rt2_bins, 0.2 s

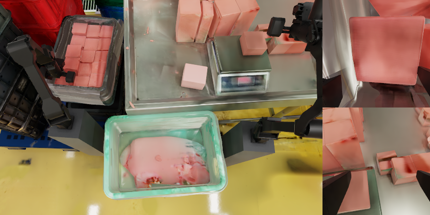R 355 -445 270, 77 -2 -64, -2 -100 0, 86. L 291 605 -213, -2 11 -99, -6 -99 -11, 86. Camera -246 -2 916, 35 1 -94, 7 -100 1

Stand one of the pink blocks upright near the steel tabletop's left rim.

0 128 128 128 128 128 128 0 129 129 124 107 130 128 0
